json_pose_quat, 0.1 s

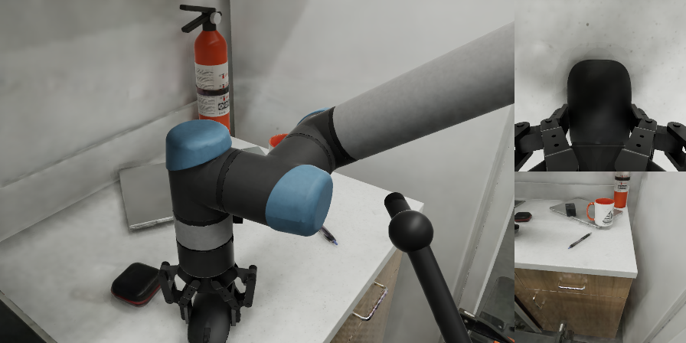R 500 240 34, 0 0 -100, -81 -58 0, 58. Camera 165 543 549, 54 -67 -51, -78 -63 0
{"arm": {"position": [0.500, 0.240, 0.034], "rotation": [0.000, 0.890, -0.456, -0.002], "gripper": 0.058}}

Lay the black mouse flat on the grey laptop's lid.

{"arm": {"position": [0.552, 0.176, 0.082], "rotation": [-0.002, 0.889, -0.457, 0.001], "gripper": 0.018}}
